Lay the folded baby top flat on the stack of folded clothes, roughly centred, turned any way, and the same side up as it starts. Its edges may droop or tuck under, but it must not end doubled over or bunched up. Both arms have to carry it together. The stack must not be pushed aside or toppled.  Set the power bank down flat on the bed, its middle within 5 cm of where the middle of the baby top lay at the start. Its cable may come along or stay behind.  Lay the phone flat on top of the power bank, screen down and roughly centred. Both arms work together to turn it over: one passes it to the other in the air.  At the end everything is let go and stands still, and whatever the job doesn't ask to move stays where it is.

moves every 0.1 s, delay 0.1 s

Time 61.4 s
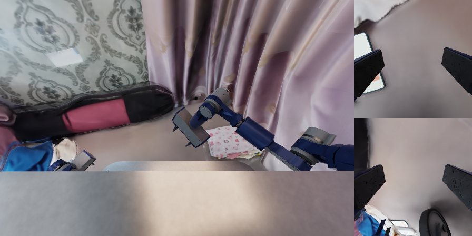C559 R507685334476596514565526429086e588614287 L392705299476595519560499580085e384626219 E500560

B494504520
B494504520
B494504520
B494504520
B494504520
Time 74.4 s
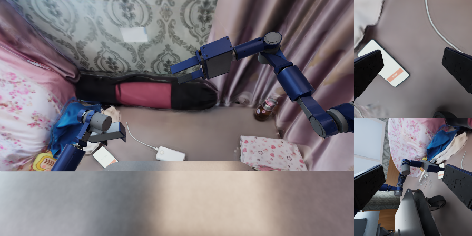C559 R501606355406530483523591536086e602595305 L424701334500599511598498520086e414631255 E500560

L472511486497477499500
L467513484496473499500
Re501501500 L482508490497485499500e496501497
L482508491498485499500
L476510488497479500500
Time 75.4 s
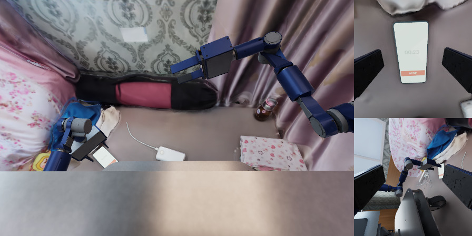C559 R501605355406530483522591536086e602595305 L402710323499600501565500576086e412631251 E500560

hold
hold
L500507499
L501515499499499500500
L502520498
L502522499
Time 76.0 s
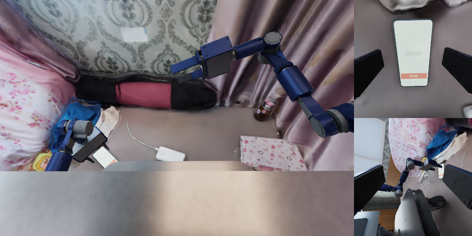C559 R501605355406530483522591536086e602595305 L402714322499600500564501577086e412631251 E500560

L501521499
L500519500
L499516500
L499513501
L500507500500500499472
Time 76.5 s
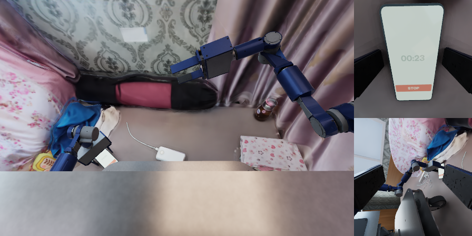C559 R501605355406530483522591536086e602595305 L404724321499600500564501577086e412631252 E500560

L500502500500500499472
L500501500500500500485
L500500500500500500485
L500500500500500500485
L500493500
L500487500
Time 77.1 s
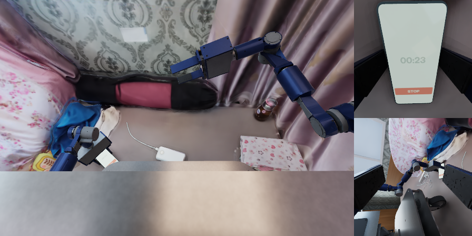C559 R501605355406530483522591536086e602595305 L404725321500600500564500577073e412631252 E500560

L500480500
L500475500
L500478500
L500483500
L500491500
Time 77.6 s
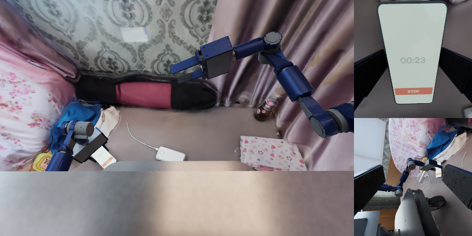C559 R501605355406530483522591536086e602595305 L402714322500600500564500577073e412631251 E500560

L500498500
hold
hold
R498501499 L506492503503502497490
R496502499 L511484506506503493490
R496502499 L520472509511504488490
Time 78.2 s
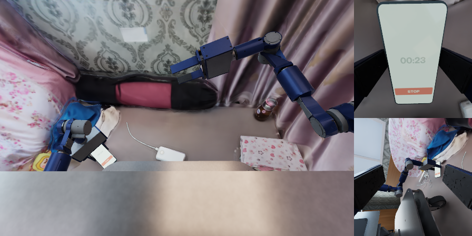C559 R501605355406530483522591536086e602595305 L404711323503600503565496575073e412632249 E500560

R496501498 L526463512514505484490
R494502498 L530457514516506482490
R493503498 L532453516518507480490
R492504497 L533452516519508479490
R491504496 L533451516519507479490
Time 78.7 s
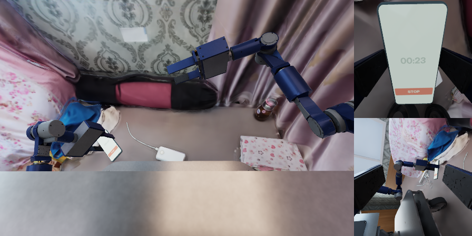C559 R498606355406530483522591536086e600595305 L420689330536589528566454560073e412632241 E500560

R490504496 L533451516518507480490
R489504496 L534450516518507480490e491500493
R488505496 L533450516519507479490e491500495
R488506496 L532450516519508479490
R488505495501500499500 L533450516518508479490
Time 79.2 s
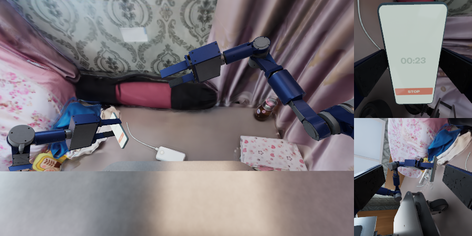C559 R493608353406530483522590537086e598597304 L438663338570555546547416528073e410632237 E500560

R488504495 L533449516518507479490
R490504496 L532448516518507479490
R491504497 L532448516519507479490
R491504497 L532448516519507479490
R492503497 L532447516518508479490
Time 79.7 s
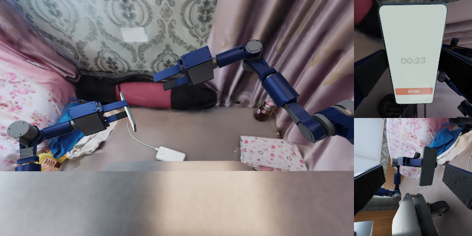C559 R487610350406531483523590538086e595598303 L455637346589508545514401491073e412632245 E500560

R494503498 L530450515517507480490
R495502498 L527454514516506481490
R495502498 L521466510512505486490
R495502498 L514474508508504491490
R497501499 L507487504504502495490
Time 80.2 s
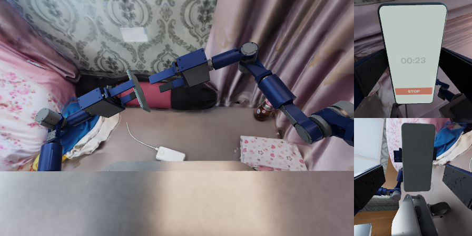C559 R484611349406531483523590538086e593599303 L468616353590470533482408465073e418629260 E500560

L502495501
hold
hold
hold
R493506496
R485511492
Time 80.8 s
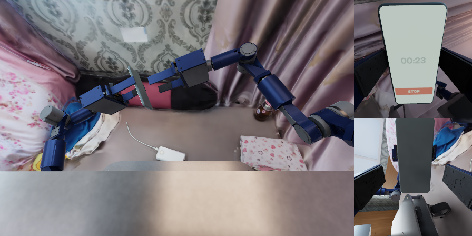C559 R483611349406531483523590538086e592599302 L470614354589467531479410463073e418628262 E500560

R479512490
R477512490500500501500
R480509491
R484507493
R492503497500500500472
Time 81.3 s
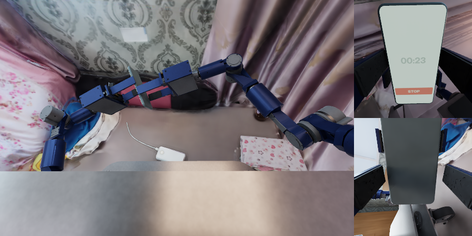C559 R473617344406530483522590537086e587601300 L470614354589467531479410463073e418628262 E500560

R498501499500500500472
R500501500500500500486
R500501501500500500486
R500500500500500500486
hold
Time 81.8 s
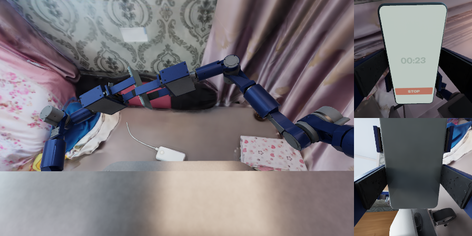C559 R472617344406530483522590538073e586602299 L470614354589467531479410463073e418628262 E500560

hold
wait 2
L500501500500500500514
L500501500500500500513
L500500500500500501506
hold
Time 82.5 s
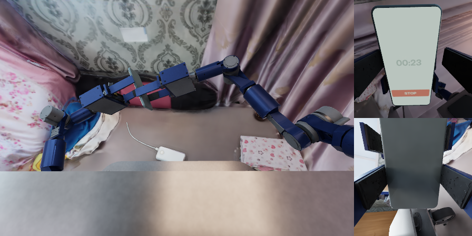C559 R472618344406531483523590537073e586602299 L469613354589466531479410463086e418628262 E500560

hold
hold
R508498503 L493503498
R517496505 L486506495
R519516500505496493490 L477509492
R518535495510492487490 L469511490
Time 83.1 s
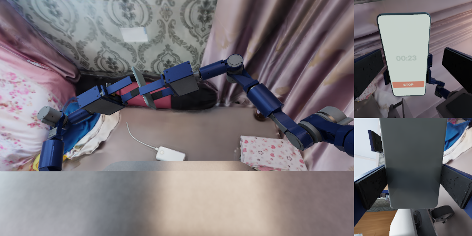C559 R476619344407533482524589538073e588601300 L466614352589466530478410463086e416628262 E500560

R516547491513490484490 L462509487
R515553489514490483490 L458507486
R514555488514490482490 L459503487
R514556488514489482490 L462500488
R514556488514489482490 L472500490
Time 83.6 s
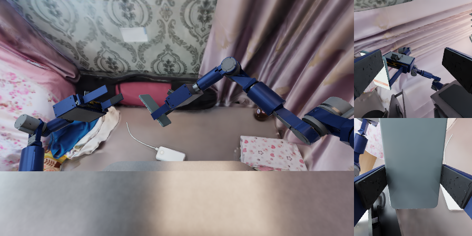C559 R485646338426564478539567563073e590598302 L446617346589466530478410462086e406628260 E500560

R513555489514489482490 L480501493
R513555489514489482490 L490500497
R513554488514489482490 L497500499
R513554488514489482490
R512554488514489482490
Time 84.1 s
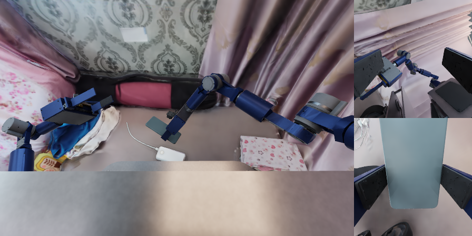C559 R493675333456589486540533585074e584597302 L439617343589466530478410462086e401628259 E500560

R512553488514490483490
R512553488514490483490
R509548488510492487490
R504541489506494492490
R502534490503497496490
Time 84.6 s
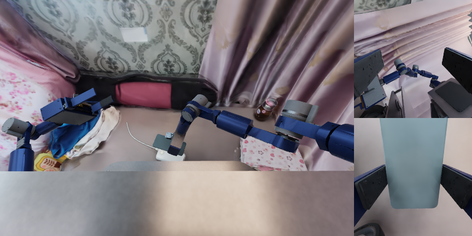C559 R499702327484599502530503595074e572599297 L439617343589466530478410463086e401628258 E500560

R500529491
R499527492
R499525492
R499519494
R499514497
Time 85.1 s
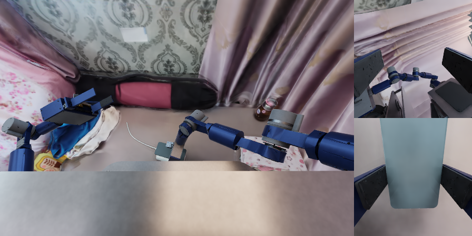C559 R499717323486599504529500596073e564601291 L439617343589466530478410463086e401628258 E500560

R499509499
R498506500
R499503500
Re500502499
hold
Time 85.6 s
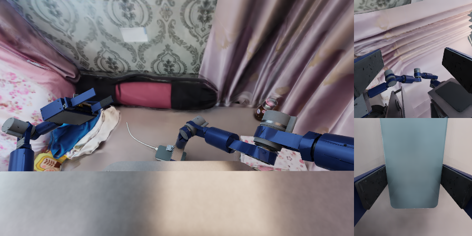C559 R499721322486599503528501596073e557599289 L439617343589466530478410463086e401628258 E500560

hold
hold
hold
hold
R500500500501500499514
R500500500501500499514
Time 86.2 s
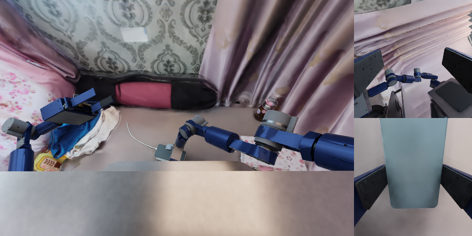C559 R499720323486599504529500596077e558599289 L439617343589466530478410463086e401628258 E500560

R500500500500499500506
hold
hold
hold
R500492500
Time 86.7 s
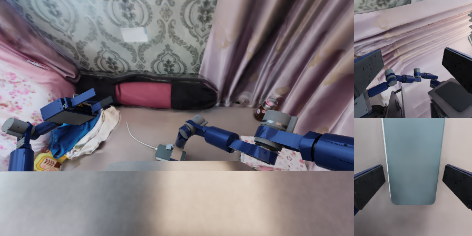C559 R499720323486599504528500596086e559599290 L439617343589466530478410463086e401628258 E500560

R500483500
R504474501
R506466503
R514459505
R519453510
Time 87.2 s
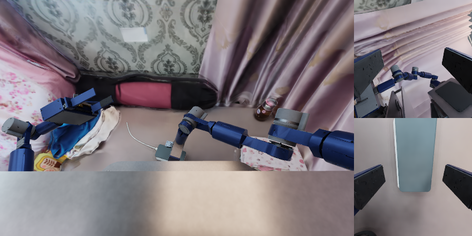C559 R500707322486599504528501596086e571602294 L439617343589466530478410463086e401628258 E500560

R521457510
R518460509
R513470507
R509479506
R505490503
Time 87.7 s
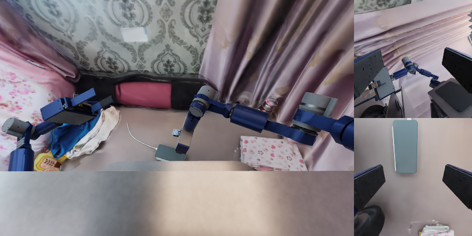C559 R508687327486599504528500596086e585597302 L439617343589466530478410463086e401628258 E500560

R502498501
hold
hold
hold
hold
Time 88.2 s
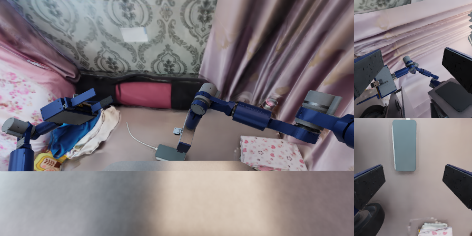C559 R509686327486599504528500596086e587597302 L439617343589466530478410463086e401628258 E500560

hold
hold
hold
hold
hold
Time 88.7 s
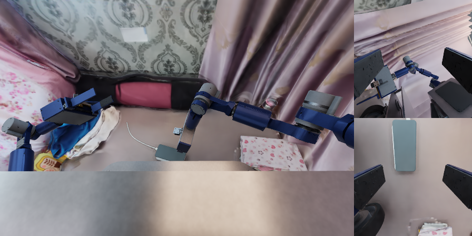C559 R509686327486599504528500596086e587597302 L439617343589466530478410463086e401628258 E500560

hold
hold
hold
hold
hold
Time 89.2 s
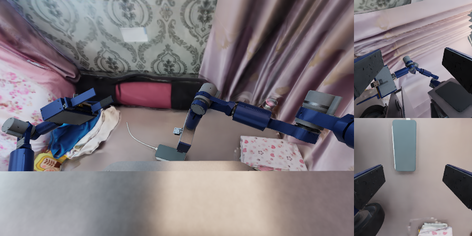C559 R509686327486599504528500596086e587597302 L439617343589466530478410463086e401628258 E500560

done
